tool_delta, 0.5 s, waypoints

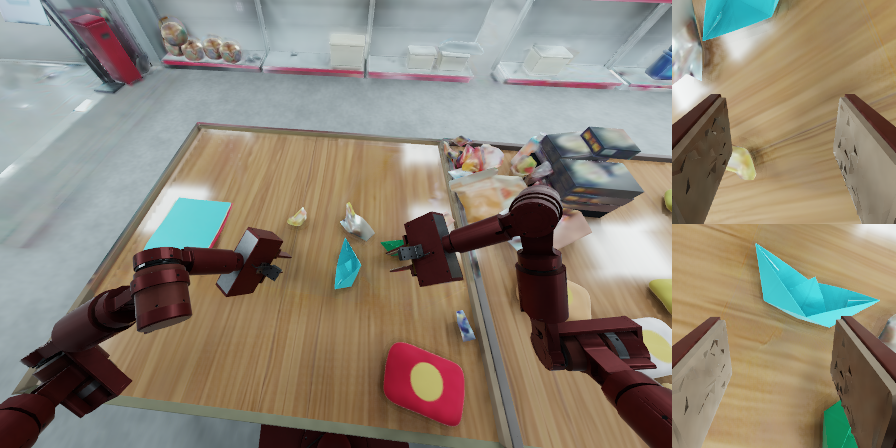R 151 524 219, -55 83 9, -14 -20 97, 36. L -134 551 226, 43 84 34, -51 53 -67, 36. Base. Head 0 58. Camera 744, 1 85 53, 100 -1 0

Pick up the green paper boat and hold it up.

R355543514486436490501 L500500500500500500499 B500500500 E500499
